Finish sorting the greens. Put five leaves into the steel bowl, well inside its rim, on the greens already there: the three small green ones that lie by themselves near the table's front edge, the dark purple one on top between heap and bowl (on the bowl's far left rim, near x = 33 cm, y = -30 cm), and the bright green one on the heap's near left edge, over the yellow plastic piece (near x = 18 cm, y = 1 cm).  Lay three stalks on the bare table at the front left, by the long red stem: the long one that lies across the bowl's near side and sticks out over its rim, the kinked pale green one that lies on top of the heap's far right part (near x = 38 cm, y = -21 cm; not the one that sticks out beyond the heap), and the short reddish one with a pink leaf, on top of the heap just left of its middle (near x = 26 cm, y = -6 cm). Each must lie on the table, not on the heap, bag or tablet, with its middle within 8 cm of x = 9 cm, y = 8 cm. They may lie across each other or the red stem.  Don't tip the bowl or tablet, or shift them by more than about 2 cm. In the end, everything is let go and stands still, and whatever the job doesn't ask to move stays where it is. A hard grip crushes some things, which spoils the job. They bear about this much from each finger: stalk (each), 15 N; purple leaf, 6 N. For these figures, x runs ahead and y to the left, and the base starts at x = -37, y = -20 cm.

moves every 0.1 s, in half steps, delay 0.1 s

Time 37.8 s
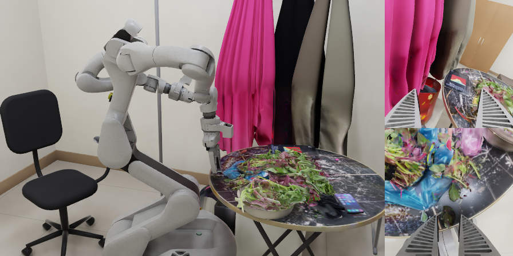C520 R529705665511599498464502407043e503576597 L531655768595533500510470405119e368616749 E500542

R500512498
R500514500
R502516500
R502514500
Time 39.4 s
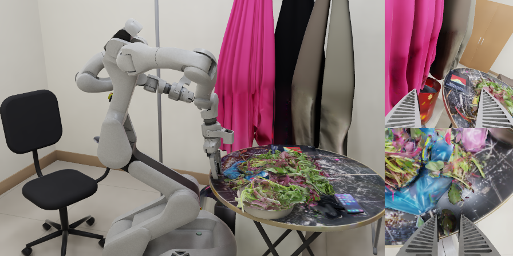C520 R529712664511599498463502407043e505579600 L531655768595533500510470405119e368616749 E500542

R498506498
R498506500
R498506500
R498508500
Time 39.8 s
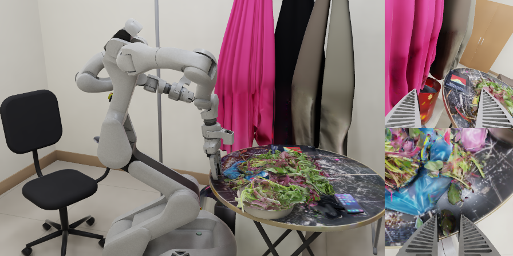C520 R529713664511599498463502407043e505579600 L531655768595533500510470405119e368616749 E500542

R500506500
R502504500
R502504500
R502504500
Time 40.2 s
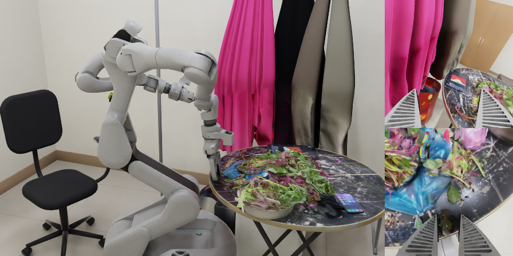C520 R529713664510599498463502407043e505580600 L531655768595533500510470405119e368616749 E500542

R502504500
R502504500
R502504500
R500500500
hold
R500498500
R500496498
hold
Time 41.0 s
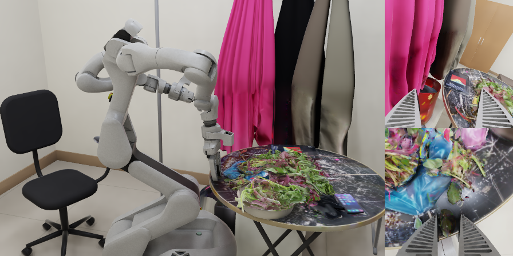C520 R529714664510599498463502407043e505580600 L531655768595533500510470405119e368616749 E500542

R502498500500500500483
R502498500500500500483
R502498500500500500492
hold
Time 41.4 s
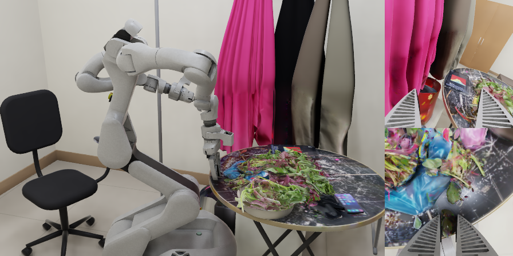C520 R529714664510599498463502407031e505580600 L531655768595533500510470405119e368616749 E500542

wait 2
R502488500500500500506
R502478500
R498458502
R496446502
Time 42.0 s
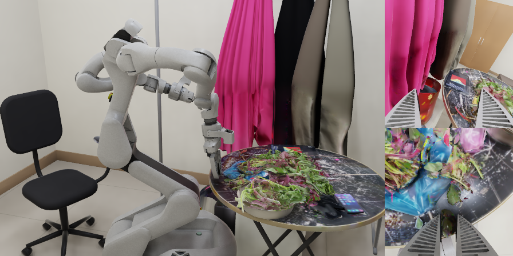C520 R529711663511599497463502407031e504578599 L531655768595533500510470405119e368616749 E500542

R498442502
R500446502
R500468502
R498488500
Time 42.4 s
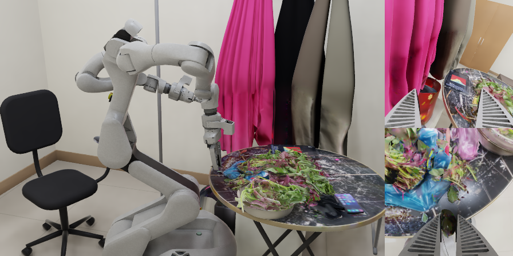C520 R530701664511599498463502407031e502573597 L531655768595533500510470405119e368616749 E500542

R494500500
R494502500
R494502500
R494502500
R494502500
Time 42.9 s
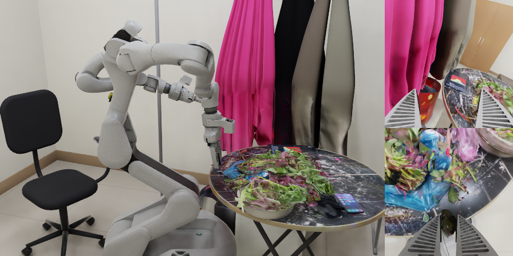C520 R530700664511599498463502407031e502572597 L531655768595533500510470405119e368616749 E500542

R496502500
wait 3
R502468494
R506434488
R542428450502478498500
R568440410502456496500
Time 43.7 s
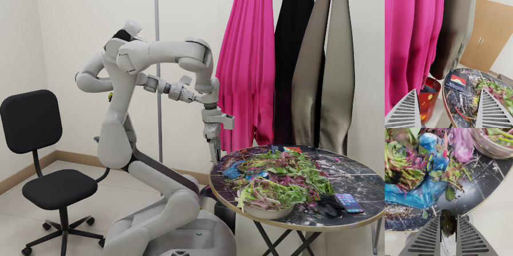C520 R529693661509600498465501406031e499569593 L531655768595533500510470405119e368616749 E500542

R587462380500446496500
R595476372502444496500
R593490362500442498500e462490476
R585494356498442500500e482500488
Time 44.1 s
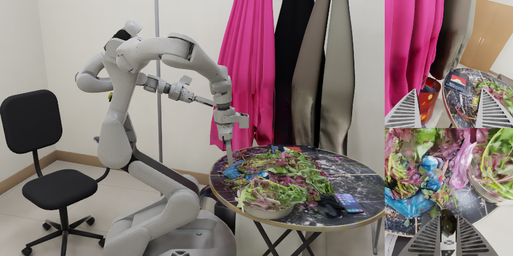C520 R545688641511599503501503400031e487565584 L531655768595533500510470405119e368616749 E500542

R579492358498444500500
R575496366498448502500
R567504362498448504500
R567506372498452502500
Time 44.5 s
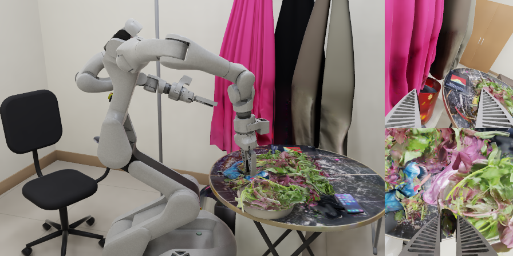C520 R561686619511599506535502406031e486565583 L531655768595533500510470405119e368616749 E500542

R549502398498460502500
R546524406498462502500
R550544418500464500500e524540512
R530556452500478500500e518548510
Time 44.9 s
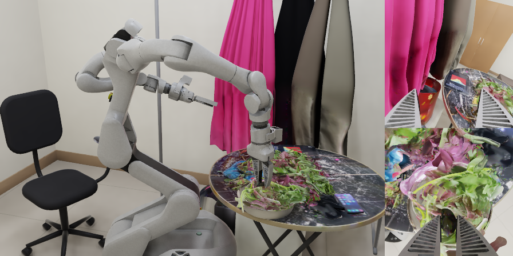C520 R573689598508599508561502421031e489568585 L531655768595533500510470405119e368616749 E500542

R506562480500494502500
R498540496
R502516498
R504502500
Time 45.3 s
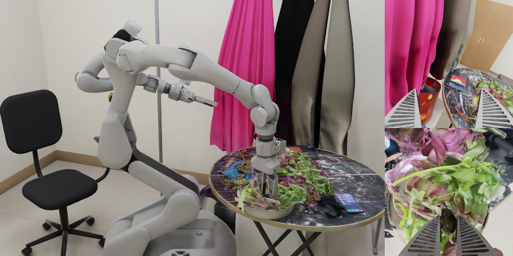C520 R575698593506599509566503425031e492574587 L531655768595533500510470405119e368616749 E500542

R504498502
R504498502
R504498500
R504498500
hold
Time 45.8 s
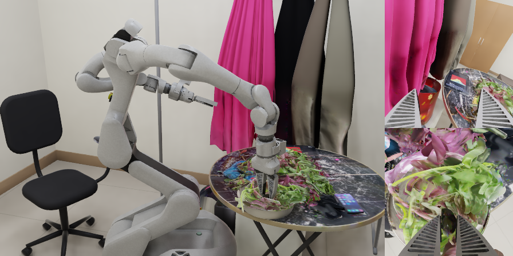C520 R575698594506599509566503425031e492574587 L531655768595533500510470405119e368616749 E500542

hold
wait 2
R502500498498500498514
R502500498500500498512
R498498500500500500508
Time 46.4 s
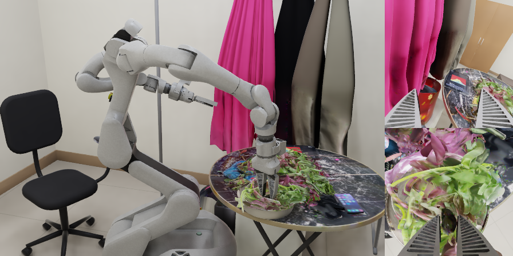C520 R576698594507599508566502425038e492574586 L531655768595533500510470405119e368616749 E500542

hold
hold
hold
R496476498
R492448498
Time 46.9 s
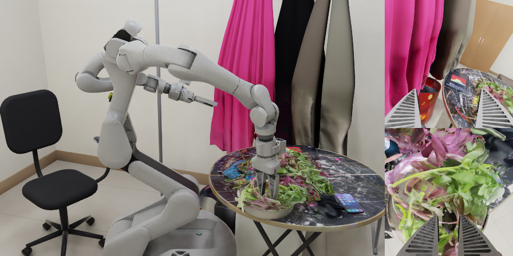C520 R576697594507599509566502425041e490573586 L531655768595533500510470405119e368616749 E500542

R472440492508484496500
R456446490514468492500
R438464492524454486500
R428476494528442482500
